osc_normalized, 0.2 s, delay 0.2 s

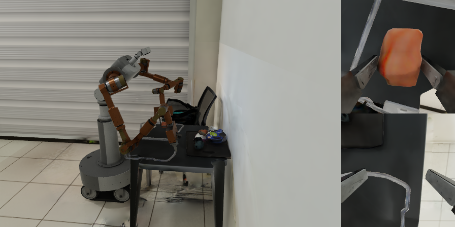R 430 -462 99, 27 0 -96, 0 -100 -1, 84. L 293 -43 78, 12 -24 -96, -98 -21 -6, 57. Camera 531 -1775 809, -10 93 -34, 99 11 0

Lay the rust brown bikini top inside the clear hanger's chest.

[0.000, 0.000, 0.000, 0.000, 0.000, 0.000, -1.00, 0.013, -0.026, -0.047, 0.000, 0.000, 0.000, -0.19]
